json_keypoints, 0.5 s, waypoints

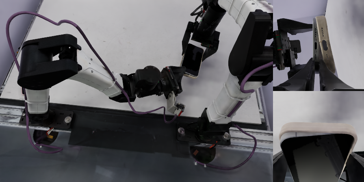R 289 -247 124, -6 7 -100, -24 -97 -6, 75. L 199 -200 139, 40 -89 -21, -5 21 -98, 8. Camera -149 -63 699, 41 4 -91, 10 -99 0
{"right": {"points": [296.2, -256.0, 243.4, 300.9, -201.1, 126.6, 277.8, -293.5, 121.2]}, "left": {"points": [150.2, -93.6, 164.5, 198.0, -197.5, 125.7, 199.3, -203.3, 152.8]}}

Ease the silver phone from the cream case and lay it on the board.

{"right": {"points": [296.2, -255.5, 243.6, 297.1, -221.3, 125.3, 283.4, -275.0, 122.7]}, "left": {"points": [145.6, -93.0, 179.7, 193.6, -199.6, 150.8, 193.9, -203.0, 170.5]}}
